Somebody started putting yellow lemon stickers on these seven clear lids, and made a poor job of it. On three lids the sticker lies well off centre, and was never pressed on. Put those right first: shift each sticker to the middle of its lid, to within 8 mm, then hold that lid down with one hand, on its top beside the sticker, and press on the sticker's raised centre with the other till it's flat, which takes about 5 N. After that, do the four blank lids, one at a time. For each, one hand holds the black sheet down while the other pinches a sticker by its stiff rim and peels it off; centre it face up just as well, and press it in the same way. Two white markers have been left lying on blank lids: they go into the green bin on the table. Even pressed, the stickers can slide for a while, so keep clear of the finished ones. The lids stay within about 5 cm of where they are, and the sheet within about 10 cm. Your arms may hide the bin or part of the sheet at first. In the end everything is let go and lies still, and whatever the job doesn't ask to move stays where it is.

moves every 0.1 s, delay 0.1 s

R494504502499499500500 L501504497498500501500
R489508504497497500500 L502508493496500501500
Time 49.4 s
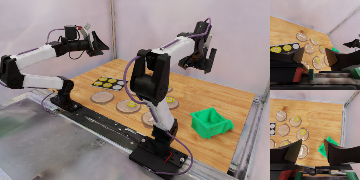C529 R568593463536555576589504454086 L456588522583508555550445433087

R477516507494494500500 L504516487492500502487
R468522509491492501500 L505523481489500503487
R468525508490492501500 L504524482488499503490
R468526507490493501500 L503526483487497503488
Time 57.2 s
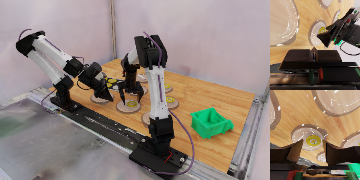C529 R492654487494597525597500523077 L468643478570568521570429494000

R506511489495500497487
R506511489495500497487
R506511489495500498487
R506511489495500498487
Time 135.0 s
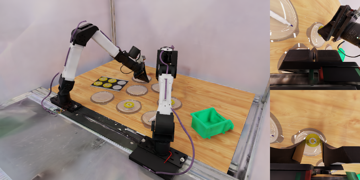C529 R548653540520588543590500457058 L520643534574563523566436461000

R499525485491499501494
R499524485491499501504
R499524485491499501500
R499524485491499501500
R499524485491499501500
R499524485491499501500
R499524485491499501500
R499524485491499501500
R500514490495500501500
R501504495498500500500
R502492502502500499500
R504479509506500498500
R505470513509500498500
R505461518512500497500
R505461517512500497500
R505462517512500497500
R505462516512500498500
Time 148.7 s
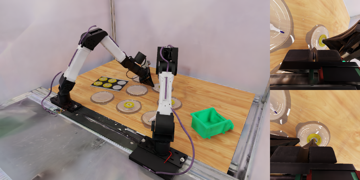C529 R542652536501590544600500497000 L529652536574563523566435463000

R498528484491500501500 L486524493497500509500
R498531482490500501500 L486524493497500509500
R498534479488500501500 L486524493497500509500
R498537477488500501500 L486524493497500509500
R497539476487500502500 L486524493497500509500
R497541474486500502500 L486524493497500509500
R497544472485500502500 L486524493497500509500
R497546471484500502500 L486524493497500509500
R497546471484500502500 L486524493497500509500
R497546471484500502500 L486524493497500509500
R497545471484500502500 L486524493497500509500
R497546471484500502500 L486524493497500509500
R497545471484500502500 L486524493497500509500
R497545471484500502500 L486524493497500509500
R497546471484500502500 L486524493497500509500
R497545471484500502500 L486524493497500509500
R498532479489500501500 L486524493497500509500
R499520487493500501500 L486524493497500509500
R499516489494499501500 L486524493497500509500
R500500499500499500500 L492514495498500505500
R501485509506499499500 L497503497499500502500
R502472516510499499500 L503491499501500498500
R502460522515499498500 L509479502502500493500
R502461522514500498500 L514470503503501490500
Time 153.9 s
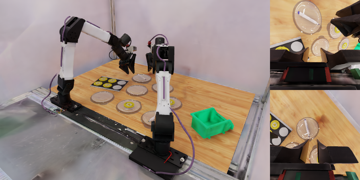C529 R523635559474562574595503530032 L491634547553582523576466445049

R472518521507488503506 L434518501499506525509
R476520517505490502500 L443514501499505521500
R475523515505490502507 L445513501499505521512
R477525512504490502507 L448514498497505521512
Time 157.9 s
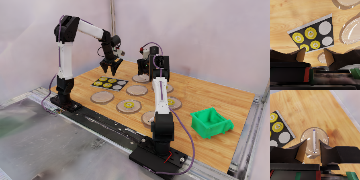C529 R509645570454547575586502551046 L457637551518596521577500436074

R501503502500499500500
R501506505500497500500
R501511505
R499522503499497500500
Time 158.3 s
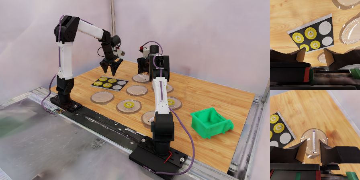C529 R509640572454545577585499552046 L457637551518596521577500436074

R498544495493498501500
R499555494491499501500
R499556494491499501500
R499555495492499501500
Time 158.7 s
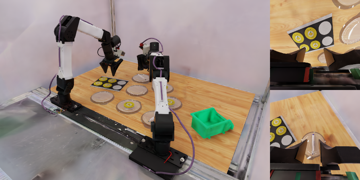C529 R508637573453542577585498553046 L457638551518596521577500436074

R500555494492499501500
R500554493491499501500
R500550494492499500500
R500547494492500500500
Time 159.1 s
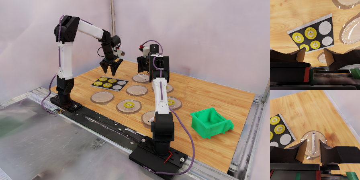C529 R508641572453544576585499553046 L457638551518596521577500436074

R500544495493500500500
R500542495493500501494
R500542495493500501494
R500542495493500501487
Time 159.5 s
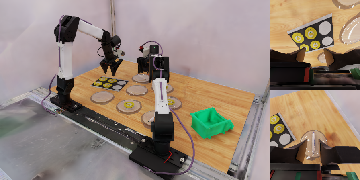C529 R508642572453544576585499553043 L457638551518596521577500436074

R500540495493500500487
R500531495494500500487
R500515497497500500487
R501502498498500500487
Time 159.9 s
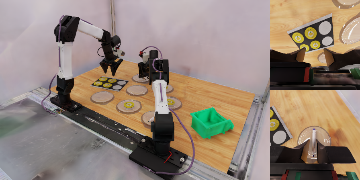C529 R508652571452547574584501554026 L457638551518596521577500436074

R501503497498500500487
R501503497498500500490
R501502497498500500491
R501503497498500500493
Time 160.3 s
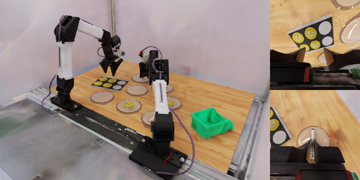C529 R508652571452547574584501554011 L457638551518596521577500436074

R501503497498500500493
R501502497498500500495
R500502497498500500504
R501502497
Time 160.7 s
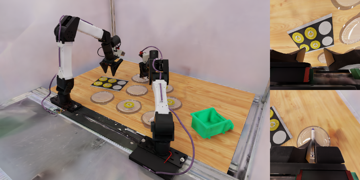C529 R508652571452547574584501554011 L457638551518596521577500436074

R501502498
R500502498
R500502498
R501502498
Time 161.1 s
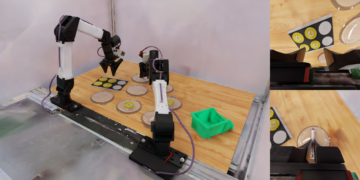C529 R508652571452547574584502554011 L457637551518596521577500436074

R501502498
R501502499
R501502499
R501502499
R501502500
R501502500
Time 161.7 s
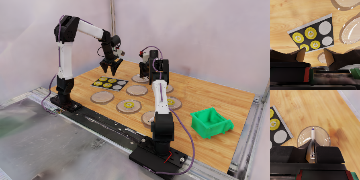C529 R508652571452548573584502554011 L457637551518596521577500436074

R500502500
hold
hold
hold
R501502500
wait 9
R500494502502500500500
R499487505505499501500
R499479507507499501500
R498472509509499501500
R499466511510499501500
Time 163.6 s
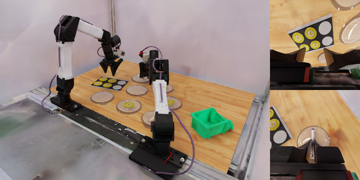C529 R508652571452548574584502554011 L457637551518596521577500436074

R498460512512499501500
R498461512512499501500
R498461512512499501500
R498461511511499501500
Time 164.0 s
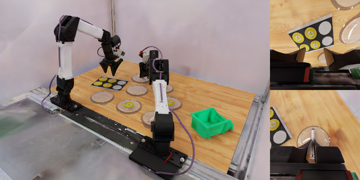C529 R508652571452547574584502554011 L457637551518596521577500436074

R498461511511499501500
R498462511511499501500
R498462511511499501500
R499463510510499501500
R498464510510499501500
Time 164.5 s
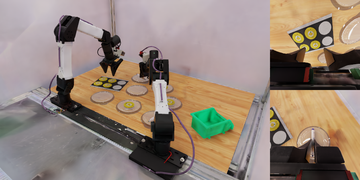C529 R508651572452546575584501554011 L457637551518596521577500436074

R502467502508500501500
R506474494505502501500
R514484479500506501500
R521491470498510501500
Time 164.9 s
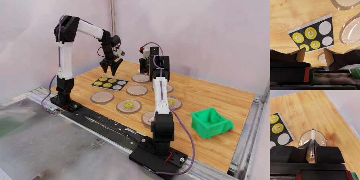C529 R509643571452542577584498554011 L457637551518596521577500436074

R524496469496512501500
R527495470497514501500
R528495471497515501500
R529500467495515501500
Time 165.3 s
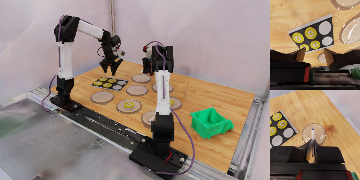C529 R513639561457544579588500548011 L457637551518596521577500436074

R523502477496512500500
R523501477496513500500
R524503474496513500500
R526508464493515501500
